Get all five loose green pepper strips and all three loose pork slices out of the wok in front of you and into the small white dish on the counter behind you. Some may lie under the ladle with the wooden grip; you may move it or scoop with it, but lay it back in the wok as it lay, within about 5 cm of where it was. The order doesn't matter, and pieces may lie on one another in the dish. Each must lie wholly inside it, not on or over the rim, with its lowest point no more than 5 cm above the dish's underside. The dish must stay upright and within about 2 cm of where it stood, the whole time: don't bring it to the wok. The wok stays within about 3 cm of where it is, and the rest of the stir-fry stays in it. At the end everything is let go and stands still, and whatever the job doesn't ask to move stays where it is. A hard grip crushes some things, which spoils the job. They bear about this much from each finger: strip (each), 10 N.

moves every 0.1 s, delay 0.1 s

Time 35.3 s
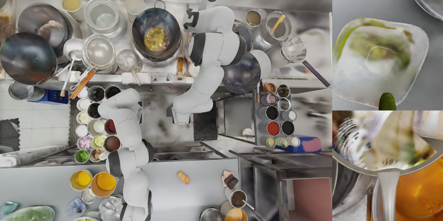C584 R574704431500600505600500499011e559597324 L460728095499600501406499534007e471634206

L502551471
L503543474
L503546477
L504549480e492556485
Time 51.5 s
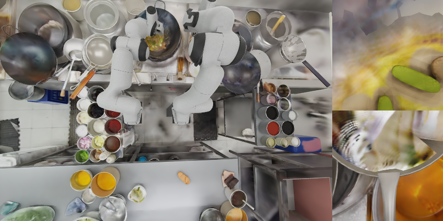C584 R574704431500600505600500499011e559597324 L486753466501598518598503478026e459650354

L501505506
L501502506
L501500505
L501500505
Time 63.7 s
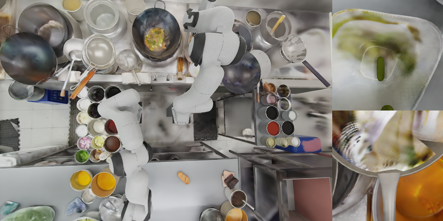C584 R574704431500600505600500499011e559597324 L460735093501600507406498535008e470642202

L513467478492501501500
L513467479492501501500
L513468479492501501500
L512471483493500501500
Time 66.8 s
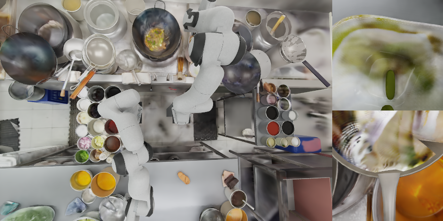C584 R574704431500600505600500499011e559597324 L462745089498600502406497535008e469651200

L503536487498500497500
L503526487498500497500
L503516487498501496526
L503510488498501496526
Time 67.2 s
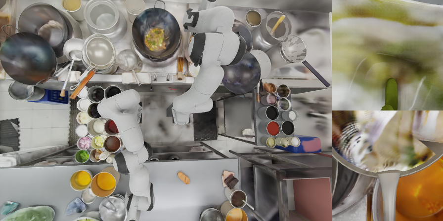C584 R574704431500600505600500499011e559597324 L462752088496600502406496534019e468657199

L503508489498501496515
L504508491498501496500
L503509492498500496500
L503510492499500496500
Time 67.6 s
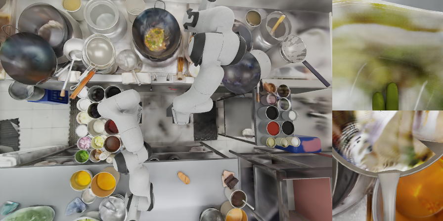C584 R574704431500600505600500499011e559597324 L462752087497600501406497535035e468658198

L503490492498500496500
L503468493498499497500
L505446496
L507431500e514456511
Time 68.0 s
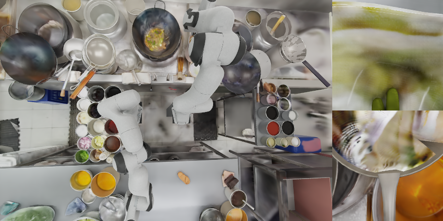C584 R574704431500600505600500499011e559597324 L461752086499600500407499537035e467658198

L507423508e517448515
L507422515
L507443518503498499500
L505464518503498499500
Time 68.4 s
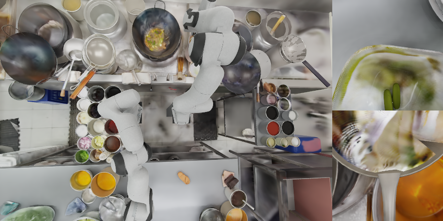C584 R574704431500600505600500499011e559597324 L463732083500600497407501537035e469649200

L502482517503498500500
L500492515503498500500
L500494513503497501500
L501492511502497500500
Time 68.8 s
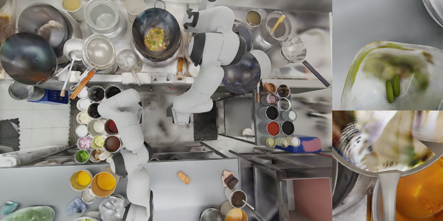C584 R574704431500600505600500499011e559597324 L463729085500600498407501537035e470644201

L501490510
L501491508
L500494505
L499498503
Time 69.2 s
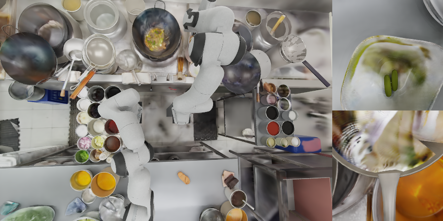C584 R574704431500600505600500499011e559597324 L464727087500600500406500535035e472642203

hold
L499503499
L501503498
L501502497
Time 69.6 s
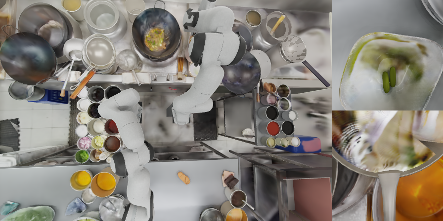C584 R574704431500600505600500499011e559597324 L463727088501600500406500535035e472641203

L502502497
L501502497
L501502497
L501502497
L501502497
L491497496499501501500e497501499
L464483495498504504500e492494499
L422461496497508507500e484482500
L371434503495513510500e473467503
L391443507497511508500e476469504
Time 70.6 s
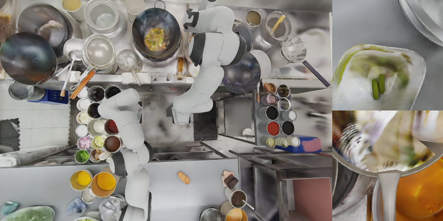C584 R574704431500600505600500499011e559597324 L453722086496600498408497539035e470639203

L362424526497515508500e470455510
L407446527499511505500e480463510
L370426551499516507500e474452517
L408446545500512504500e482462515
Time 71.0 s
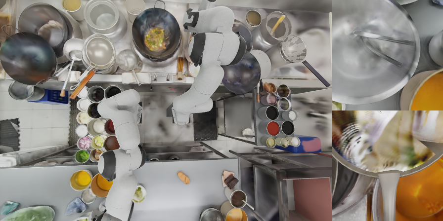C584 R574704431500600505600500499011e559597324 L410700089485599493416491553035e460630204

L363424577500519505500e472450523
L402445564500514503500e479460520
L362426606500522503500e469448530
L404448585500516500500e477459526
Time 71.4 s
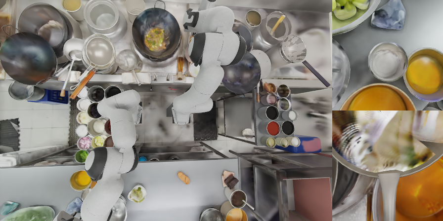C584 R574704431500600505600500499011e559597324 L377682103478597493426488566035e454621207

L374435633499523499500e468449538
L415456603499517498500e477460532
L394450655498524496500e470452545
L432469616499517495500e479463537
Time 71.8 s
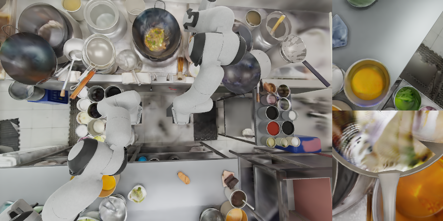C584 R574704431500600505600500499011e559597324 L336660139473596496444488582035e444609216

L419469668497524493500e472456550
L450484623497517493500e480467540
L446489672495523490500e475462554
L470499624496516491500e482471544
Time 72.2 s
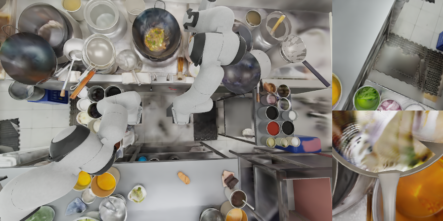C584 R574704431500600505600500499011e559597324 L312650182476597498464493593035e437600226

L474508665494521488500e478468557
L489512616495514490500e484476545
L497523649493519487500e482474556
L504522603494513489500e487481544
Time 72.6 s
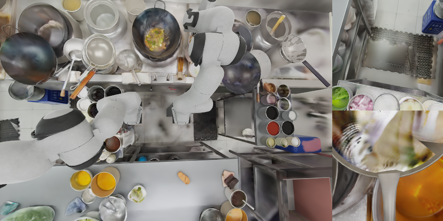C584 R574704431500600505600500499011e559597324 L303650225483598497484501599035e431593238

L514534628492517486500e485480553
L526543635490518485500e486481559
L525538604492513487500e490486548
L531542596490512487500e490487550
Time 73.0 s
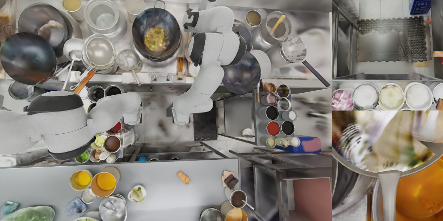C584 R574704431500600505600500499011e559597324 L306658264492599491504509600035e428588250

L532540574491510489500e493490545
L528534555494507490500e495494534
L520524533497503493500e497496522
L512515513499500495500
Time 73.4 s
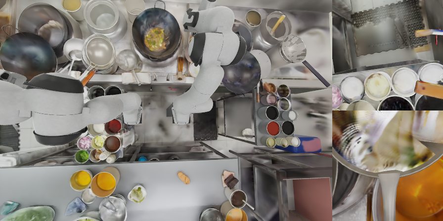C584 R574704431500600505600500499011e559597324 L313666284499598482515518597035e426586260

L507509503501499497500
L506506500502498497500
L506506500502498497500
L506506501502498497500
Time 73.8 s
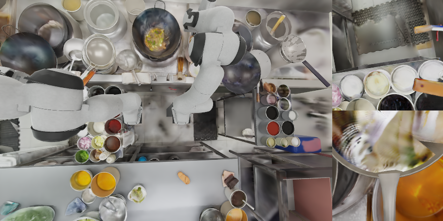C584 R574704431500600505600500499011e559597324 L313667285499598481515519597035e425585262

L505506501502499497500
L504505501
L502503500
hold
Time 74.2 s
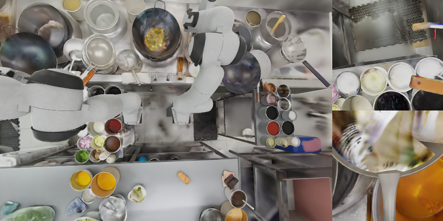C584 R574704431500600505600500499011e559597324 L315668285502599483514516598035e425585262

hold
hold
L497497506499502501500e499499505
L492489527498504504500e498498515
L486479560496508509500e497497532
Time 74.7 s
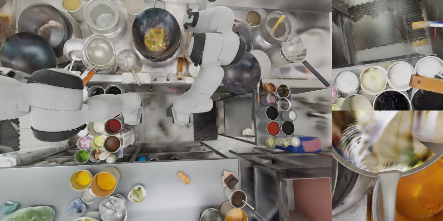C584 R574704431500600505600500499011e559597324 L315668286502599483515516598035e425585264

L482469604494514514500e496497553
L485466650492519519500e496499577
L490476622492514516500e496500568
L503485649492516517500e499505582
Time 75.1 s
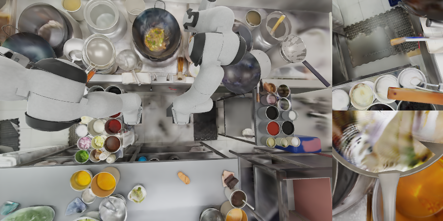C584 R574704431500600505600500499011e559597324 L313660313489598482527520594035e425584272

L501495600494510512500e499506560
L520500639497516514500e503512571
L515499602499511511500e503510552
L547510651501519512500e510518568
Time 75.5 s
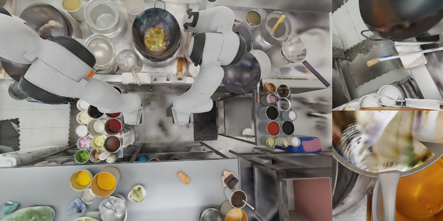C584 R574704431500600505600500499011e559597324 L318660355473594480541530586035e426586294

L537508613501514509500e508515552
L575528656503521508500e515525569
L556523614502514507500e511521552
L599545647504521505500e519533566
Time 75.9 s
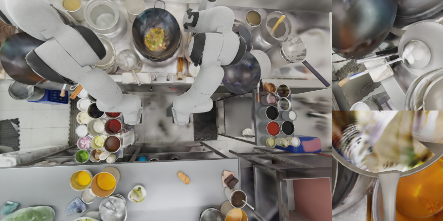C584 R574704431500600505600500499011e559597324 L334665389466593486554532578035e428590308

L573534606504514504500e515526549
L621556629506520500500e524538560
L589540592505514500500e518530544
L637562607506519496500e526541552
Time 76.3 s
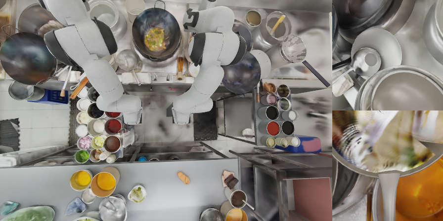C584 R574704431500600505600500499011e559597324 L369683427464593496571530564035e435599325

L599544576506513497500e519532537
L644564582507517492500e527543543
L602545558506511494500e520533531
L641561557506513489500e528543535
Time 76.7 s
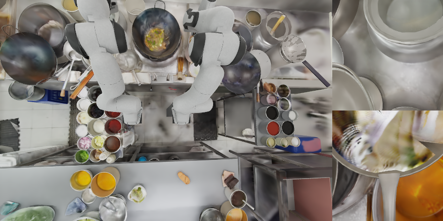C584 R574704431500600505600500499011e559597324 L407702448472596504583523551035e442609336

L600540541505509492500e520533525
L632552537505510488500e526541527
L593533528505507492500e518530519
L617541522504507488500e523536520
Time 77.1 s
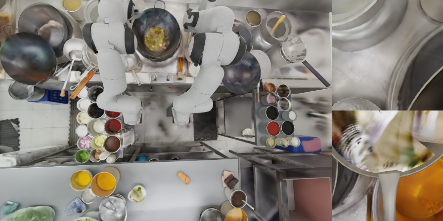C584 R574704431500600505600500499011e559597324 L438717455481598506589514543035e448618343

L623543515504507487500e525539518
L621540510503506486500e524538516
L595530508503504489500e520531512
L556514510504501493500e512521508
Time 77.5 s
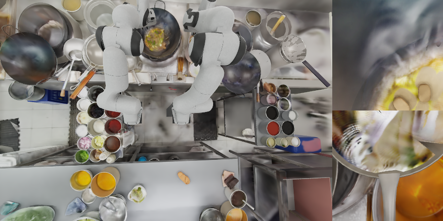C584 R574704431500600505600500499011e559597324 L476733456496600506594501534035e454628348

L524500514505499496500
L506491515505498498500
L503488514504498499500
L505488511504498499500
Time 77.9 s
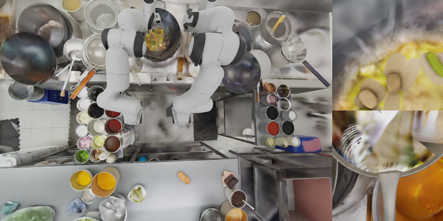C584 R574704431500600505600500499011e559597324 L480735457498600507594499533035e457632349

L507490509504498499500
L507492507503499499500
L506495504
L504498502
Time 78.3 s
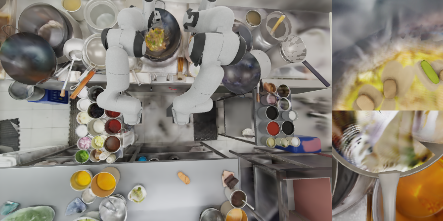C584 R574704431500600505600500499011e559597324 L481733459499600510594497534035e456632349

hold
hold
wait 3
L499516500500502501500
L500530500500504501500
